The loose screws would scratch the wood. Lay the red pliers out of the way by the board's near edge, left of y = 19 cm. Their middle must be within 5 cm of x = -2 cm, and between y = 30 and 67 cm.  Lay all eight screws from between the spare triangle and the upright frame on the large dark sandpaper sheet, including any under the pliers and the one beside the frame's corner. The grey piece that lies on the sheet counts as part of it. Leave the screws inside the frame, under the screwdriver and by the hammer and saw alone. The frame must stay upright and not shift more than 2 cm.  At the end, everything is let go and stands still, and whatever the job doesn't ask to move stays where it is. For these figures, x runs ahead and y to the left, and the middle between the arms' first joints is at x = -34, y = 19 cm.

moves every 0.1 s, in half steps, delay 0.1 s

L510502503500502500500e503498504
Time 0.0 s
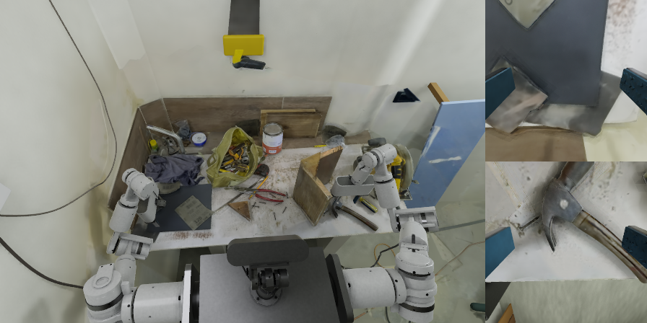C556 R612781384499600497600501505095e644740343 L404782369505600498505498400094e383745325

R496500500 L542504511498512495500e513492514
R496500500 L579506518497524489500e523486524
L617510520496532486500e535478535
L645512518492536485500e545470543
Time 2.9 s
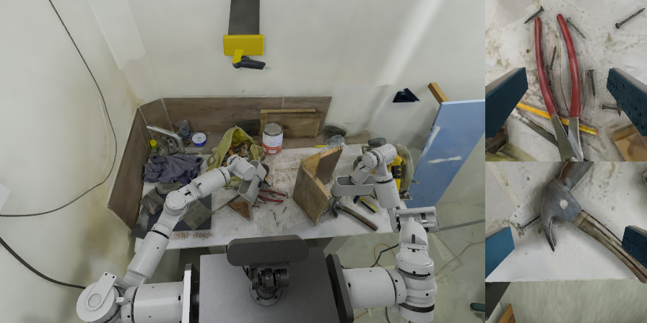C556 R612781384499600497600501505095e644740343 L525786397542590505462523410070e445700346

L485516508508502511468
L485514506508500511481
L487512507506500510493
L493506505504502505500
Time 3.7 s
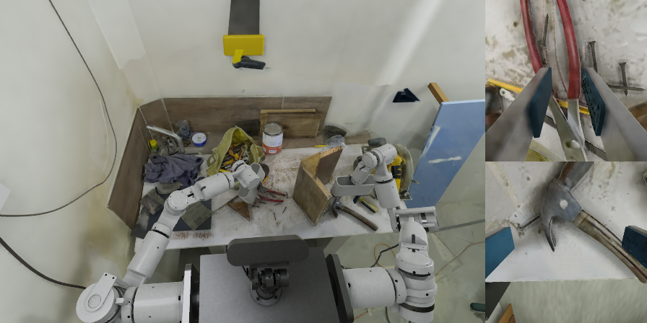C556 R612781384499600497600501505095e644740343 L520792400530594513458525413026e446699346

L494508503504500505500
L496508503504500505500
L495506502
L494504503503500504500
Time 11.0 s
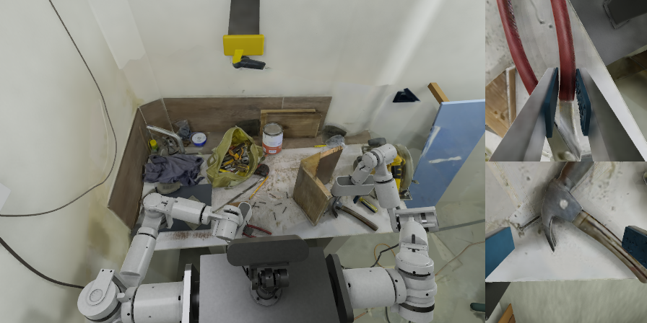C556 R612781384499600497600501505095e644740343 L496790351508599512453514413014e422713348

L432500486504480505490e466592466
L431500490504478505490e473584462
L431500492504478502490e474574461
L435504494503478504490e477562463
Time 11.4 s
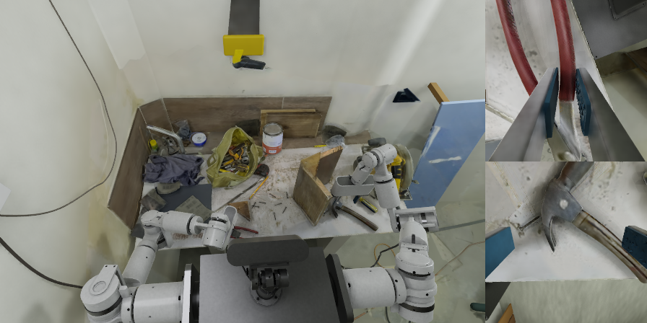C556 R612781384499600497600501505095e644740343 L481790348503599516465516408014e416732341

L444504494503480504490e484550466
L457502495501484503490e487536474
L474502497501492503490e492520485
L491500500e497508494
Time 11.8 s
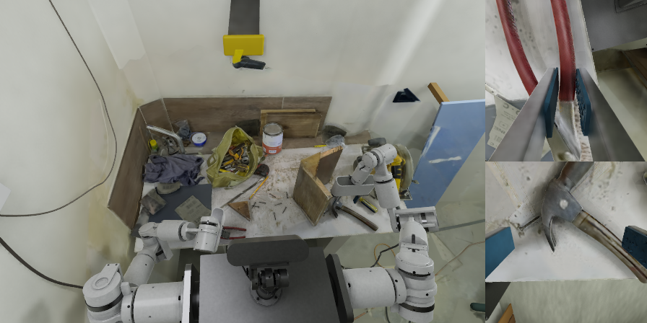C556 R612781384499600497600501505095e644740343 L470790347499598518477517404014e413742335

hold
hold
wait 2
L500512500
L498524499
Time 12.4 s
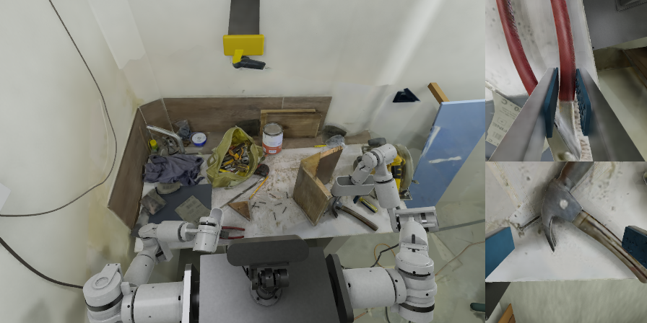C556 R612781384499600497600501505095e644740343 L469790348499598518478517404014e412743334

L498528499
L501528498e496526477
L501528498e500530475
L499522497
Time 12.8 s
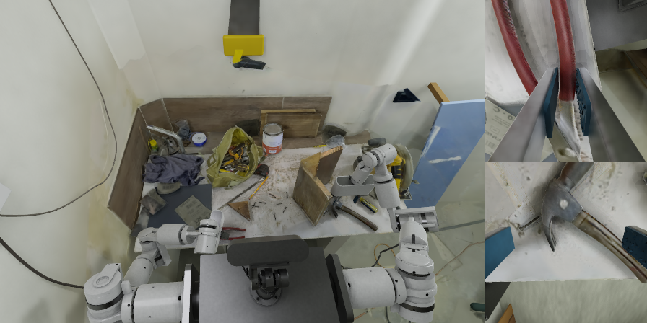C556 R612781384499600497600501505095e644740343 L469795348499598519479518404014e411746331

L500514500
L500506500500500500514
L500500500500500500514
L500500500500500500509
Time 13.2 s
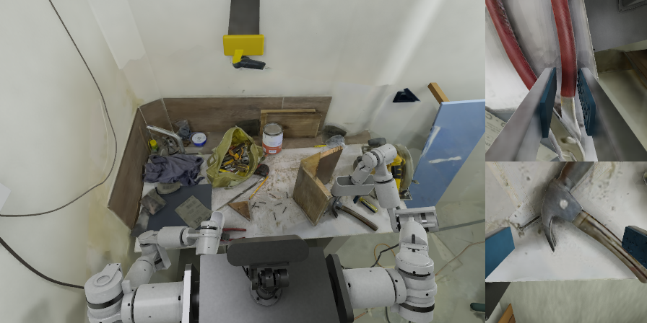C556 R612781384499600497600501505095e644740343 L470798348499598518479518404018e411748329

hold
hold
hold
L507474499
L515448497
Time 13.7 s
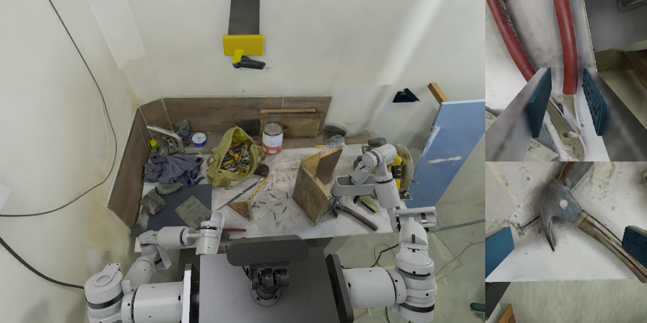C556 R612781384499600497600501505095e644740343 L470798348499598518479518404027e411748329

L546440491500484496500e570488509
L569440485499468493500e595486506
L583440481499466493500
L590438481501466494500
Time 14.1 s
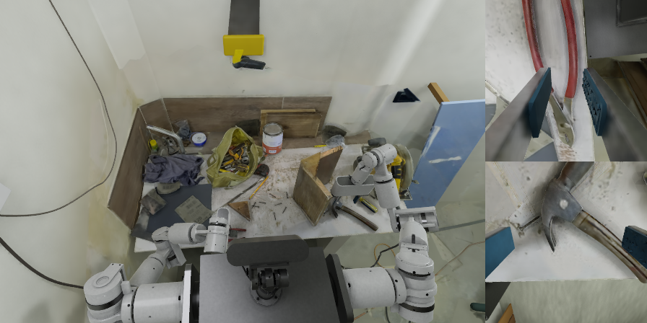C556 R612781384499600497600501505095e644740343 L478787346499598518492518402027e424745332

L593436480502466492500e596440511
L592438482502466492500e552366563
L551464489501484498500
L509490500
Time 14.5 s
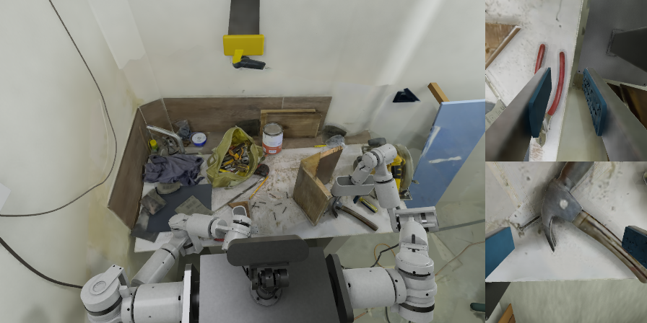C556 R612781384499600497600501505095e644740343 L499773341500598518522518404027e443728338

hold
hold
hold
L503502504501496498500e497502501
L515510510503488495500e498502499
